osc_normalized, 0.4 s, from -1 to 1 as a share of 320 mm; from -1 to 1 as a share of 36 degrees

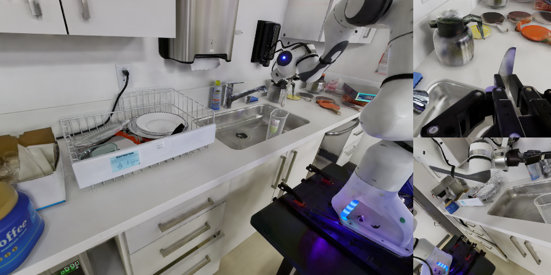R 625 -487 995, 31 -86 -41, -94 -34 0, 15. Camera -39 691 1252, 67 -55 -50, -60 -79 7

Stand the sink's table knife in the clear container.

[0.002, -0.008, -0.191, 0.000, 0.000, 0.000, 1.00]
